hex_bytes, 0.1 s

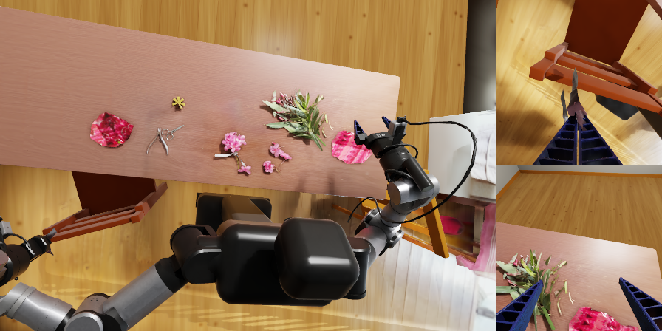R 577 909 101, -11 60 79, 99 0 13, 103. L -483 979 -298, 0 100 -1, 84 0 55, 4. Camera 1141, 16 98 -6, 99 -16 0

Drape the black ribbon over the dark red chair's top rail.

8008008008008008000007D27EE8347FE7F87FCFFF
